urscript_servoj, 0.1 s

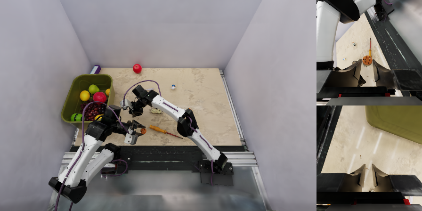R joints 56 152 146 -53 -36 -50, 275 237 79, -26 68 -69, 91 41 6, 24. L joints -19 36 45 -59 57 81, 112 134 224, 4 -90 -43, -83 20 -52, 33. Camera -163 31 953, 51 4 -86, 9 -100 1
servoj([0.9713, 2.6548, 2.5540, -0.9198, -0.6338, -0.8702]) # right
rq_move(184) # right
servoj([-0.3303, 0.6292, 0.7817, -1.0358, 0.9915, 1.4133]) # left
rq_move(157) # left

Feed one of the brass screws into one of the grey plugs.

servoj([0.9970, 2.7049, 2.5620, -0.9783, -0.6854, -0.9110]) # right
rq_move(187) # right
servoj([-0.3338, 0.6266, 0.7802, -1.0337, 1.0013, 1.4112]) # left
rq_move(255) # left
